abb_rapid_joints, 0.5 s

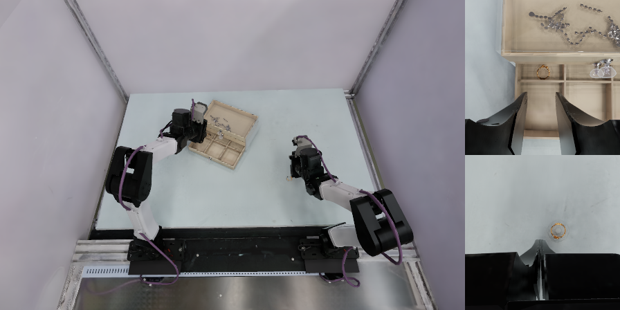R joints 17 76 24 16 4 5, 319 -215 54, 79 17 -59, 19 -98 -2, 0. L joints -15 107 64 6 9 8, 467 160 86, 73 -36 -59, -45 -89 -1, 32. Camera -177 4 972, 51 2 -86, -1 -100 -3
T_ROB_R: MoveAbsJ [17.1,76.1,24.3,15.6,4.2,5.2], vmax, fine, tool0;
T_ROB_R: g_MoveTo 0.0;
T_ROB_L: MoveAbsJ [-14.9,106.6,63.6,6.0,9.1,8.0], vmax, fine, tool0;
T_ROB_L: g_MoveTo 32.3;

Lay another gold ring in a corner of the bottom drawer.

T_ROB_R: MoveAbsJ [12.9,80.1,24.7,21.1,1.0,1.4], vmax, fine, tool0;
T_ROB_R: g_MoveTo 36.4;
T_ROB_L: MoveAbsJ [-3.5,90.9,42.6,9.4,4.6,4.3], vmax, fine, tool0;
T_ROB_L: g_MoveTo 38.6;
